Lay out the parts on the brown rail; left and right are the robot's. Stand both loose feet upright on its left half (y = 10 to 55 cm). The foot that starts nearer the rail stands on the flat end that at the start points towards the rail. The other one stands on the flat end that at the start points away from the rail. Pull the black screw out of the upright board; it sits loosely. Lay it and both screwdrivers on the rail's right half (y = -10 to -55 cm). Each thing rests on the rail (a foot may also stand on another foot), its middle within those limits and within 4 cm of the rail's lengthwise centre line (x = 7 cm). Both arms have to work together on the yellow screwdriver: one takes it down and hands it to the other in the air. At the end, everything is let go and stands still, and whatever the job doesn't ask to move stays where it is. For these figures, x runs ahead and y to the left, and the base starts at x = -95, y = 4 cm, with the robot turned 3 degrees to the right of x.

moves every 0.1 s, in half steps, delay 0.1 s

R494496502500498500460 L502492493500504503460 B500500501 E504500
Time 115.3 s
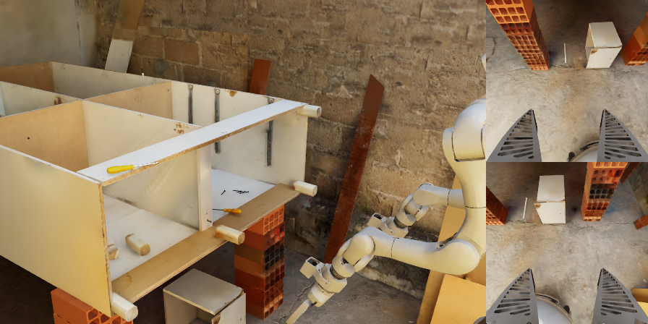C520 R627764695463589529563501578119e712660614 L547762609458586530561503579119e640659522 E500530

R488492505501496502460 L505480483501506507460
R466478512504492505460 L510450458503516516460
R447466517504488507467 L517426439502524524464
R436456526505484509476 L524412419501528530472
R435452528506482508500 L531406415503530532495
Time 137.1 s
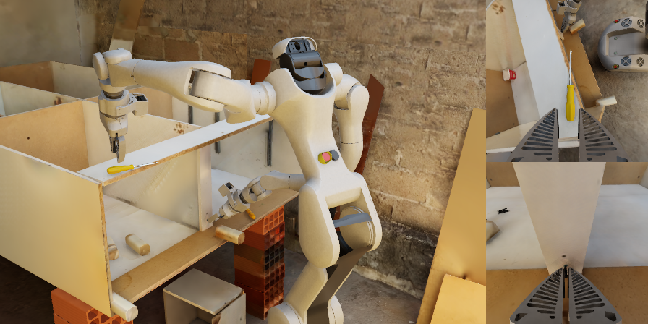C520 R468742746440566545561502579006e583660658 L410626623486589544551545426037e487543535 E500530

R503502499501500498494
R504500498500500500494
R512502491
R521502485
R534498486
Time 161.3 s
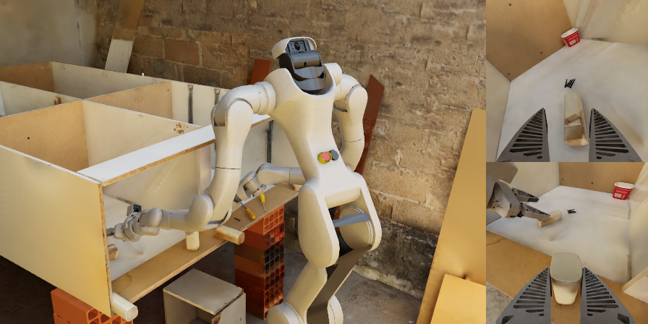C520 R450731707427567516521499598057e591661667 L371737703440551562580543542081e472655587 E500530

L493502503
L497502498
hold
hold
hold
hold
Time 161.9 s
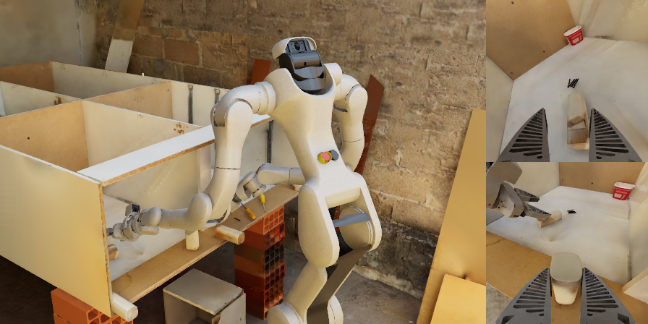C520 R450731707427566516521499598057e591661667 L370737704439551561579543543081e471655590 E500530

hold
R501502503502500501529 L497510505499498494495
R503500502502500501529 L495518511496496488495
R520486498500502500526 L488536523494492471500
R535470493500502500505 L484550534495490459500
R574456498 L476544535497490458500
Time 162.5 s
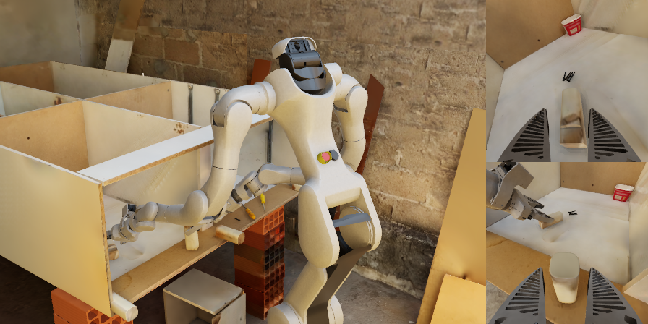C520 R452728705426566516521499598084e597660666 L369746707448564556584530545076e465654597 E500530

R602444502503502499500 L476538532501492461500
R620456508 L477526526501496475500
R622470511 L479512522500498488500
R590486510 L490504517
R556494504 L494500513
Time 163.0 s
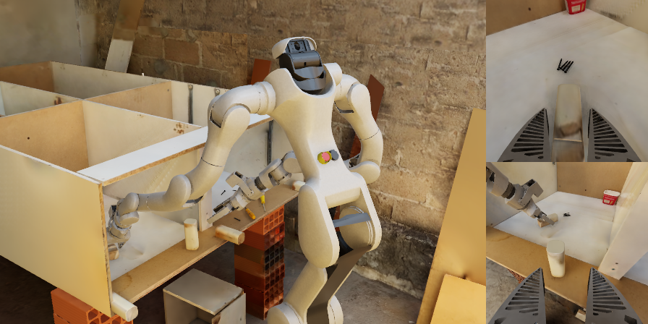C520 R477717707427566518522497598084e616657665 L364754712459574554587513548076e454648611 E500530

R526496504 L499500506
R510498504 L500498504
R502498504 L501498506
R501496506 L502498504
R500496507
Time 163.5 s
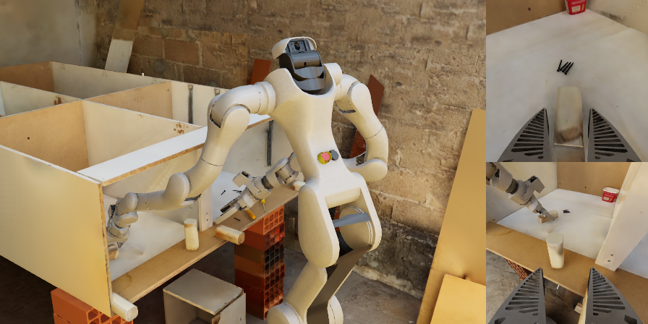C520 R480717707427566518521497598084e621656664 L364754712459574554587513548076e453648612 E500530

R500496504
hold
hold
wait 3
L502498501500500500460
L503498499500500500460
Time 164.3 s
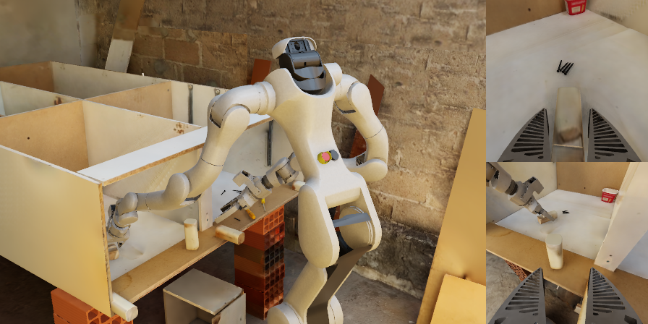C520 R480717708427566518522497598084e621655664 L364753713459573554587513548056e453648612 E500530

L504500498500500500460
L504502498500500500460
L502498497500500504460
L503494495500500507460
L513466480500504526490
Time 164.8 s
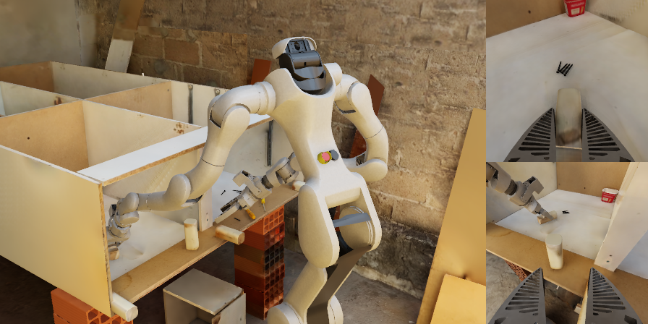C520 R480717708427566518522497598084e621655664 L365753712458572555587515547049e457650607 E500530

L518440467500508547490
L545436450493518557490
L559434442488524561490
L574446440479536553490
L588462441467544546490
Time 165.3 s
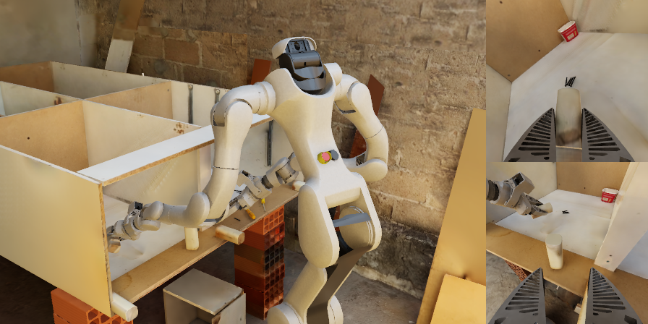C520 R480717708427566518522497598084e621655664 L377736703440552561577557528049e470653585 E500530

L589468439459548543490
L590472440456550541490
L590476440454550540490
L590476440454550540490
L589474442454550540490
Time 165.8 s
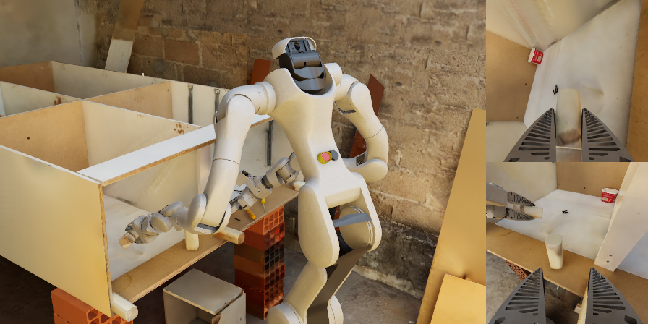C520 R480717708427566518522497598084e621655664 L403730691449555566550582471048e469640562 E500530

L591474443454552540490
L572484441453548539490
L553492436452544541490
L515504429449538541490
L490518424446532542490e437448518
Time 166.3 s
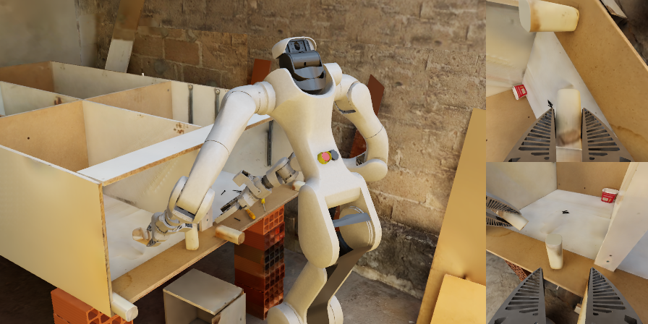C520 R480717708427566518522497598084e621655664 L419731673453566559500567426048e458624554 E500530

L473522422446530546490
L465518427446530546490
L459516433449528544490
L462516439453528542490
L473510460469518528490
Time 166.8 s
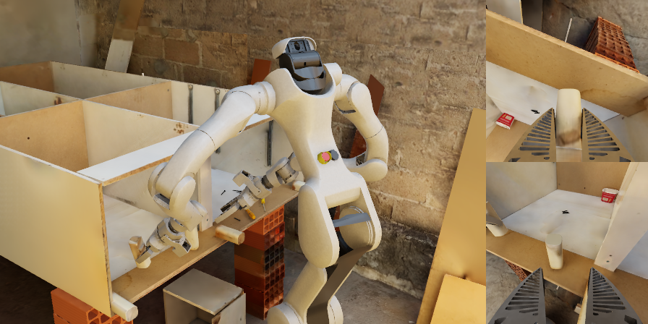C520 R480717708427566518522497598084e621656664 L412739651440569540460517410048e448618559 E500530

L481502481483510516490
L489496498493504507490
L494496501
L496494507
L497496505
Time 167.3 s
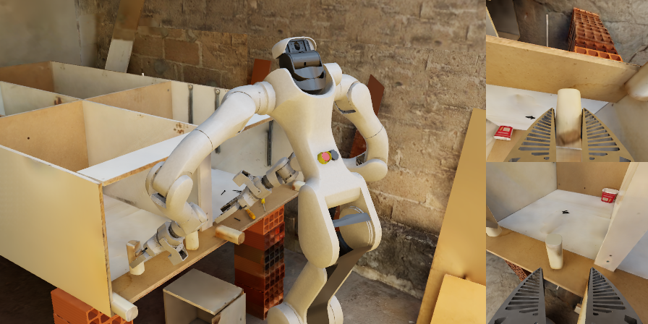C520 R480717708427566518522497598084e621656664 L410740647437568537456507410048e447618561 E500530

L497496505
L497496505
L498496503
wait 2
L502506501
L502514501
L503532499503500502490
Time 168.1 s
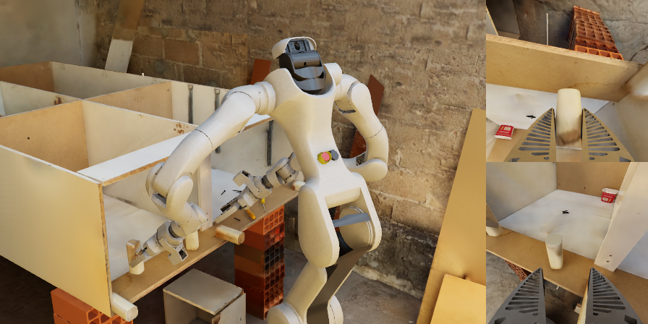C520 R480717708427566518522497598084e621656664 L410741647437568537456507411048e448620561 E500530

L502544501
L498540499
L495526504502498504490
L498514503
L499506502
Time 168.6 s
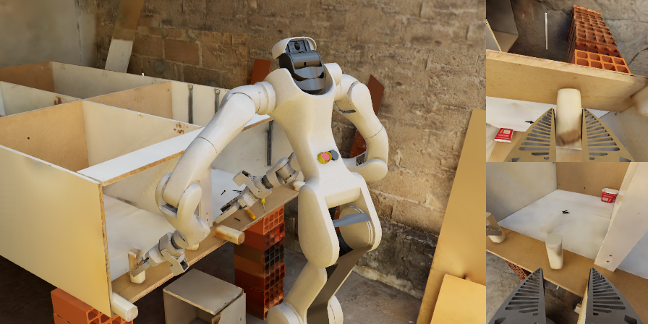C520 R480717708427566518522497598084e621656664 L410750647435566538455507411048e452626562 E500530

hold
hold
hold
hold
L500502500501500498534
L503500499501500498534
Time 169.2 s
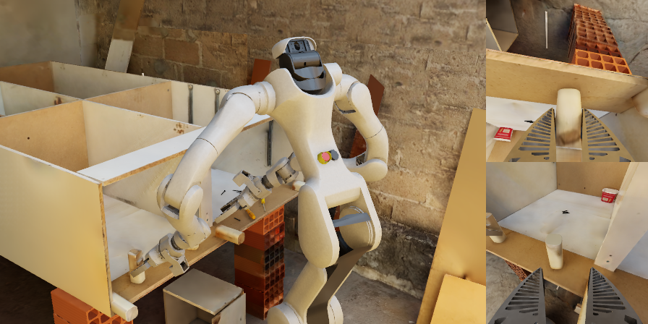C520 R480717708427566518522497598084e621655664 L410750648435566538455508411051e452626561 E500530

L519484488500500500530
L532466478498500499506
L557444465
L574428456
L563448462
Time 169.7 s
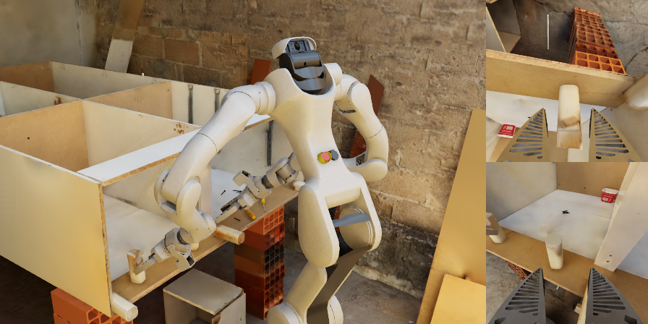C520 R480717708427566518522497598084e621655664 L420739643435566538455508411080e452622558 E500530

L540470473
L517486487
L506494494
hold
hold
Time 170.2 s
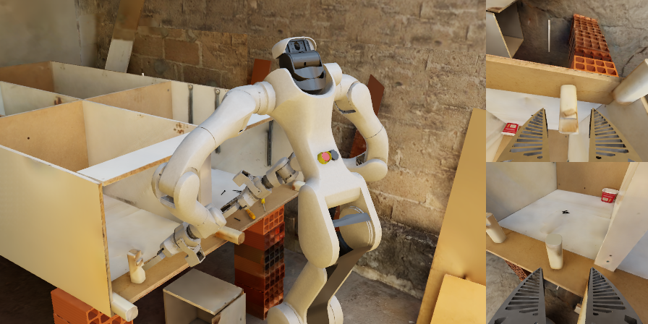C520 R480717708427566518522497598084e621655664 L425736639436567538455508411080e451617555 E500530

hold
hold
hold
hold
hold
hold
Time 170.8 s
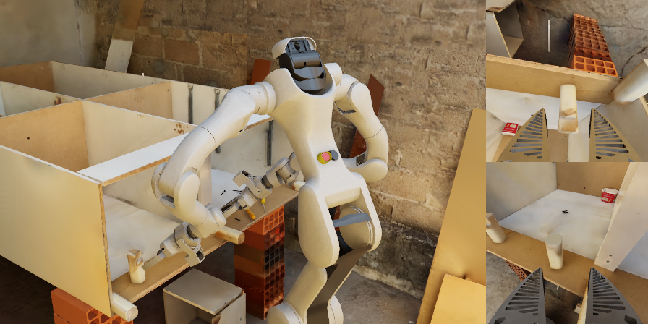C520 R480717708427566518522497598084e621655664 L425735639436567538455508411080e451617555 E500530

hold
hold
hold
hold
hold
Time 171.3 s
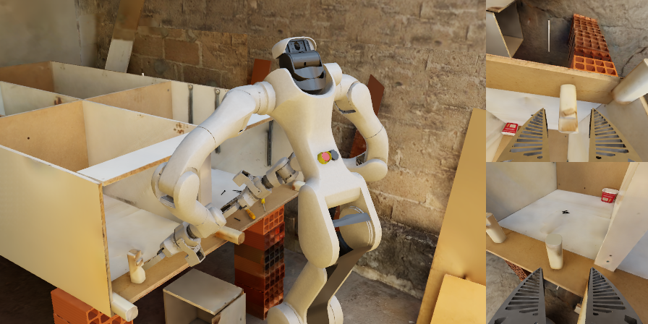C520 R480717708427566518522497598084e621655664 L425735639436567538455508411080e451617555 E500530

hold
hold
hold
hold
hold
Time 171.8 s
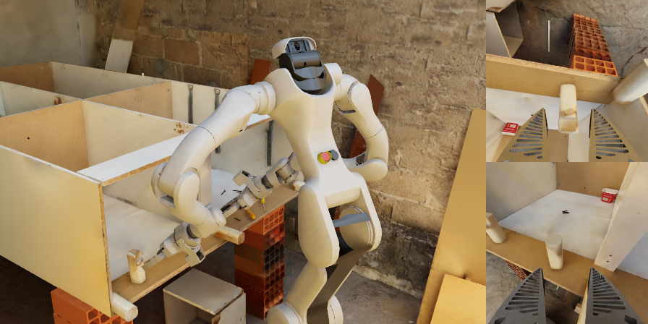C520 R480717708427566518522497598084e621655664 L425735639436567538455508411080e451617555 E500530

done
